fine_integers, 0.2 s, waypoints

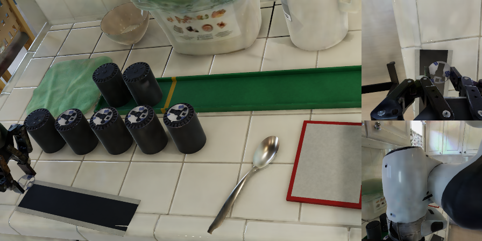R 417 459 54, -1 1 -100, 99 -13 -1, 38. Camera 0 -202 708, 60 39 -70, 24 -92 -31
41690,45888,5358,-23454,-20662,59,3812

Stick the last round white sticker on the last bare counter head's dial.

43633,45502,12155,-23518,-20668,103,28
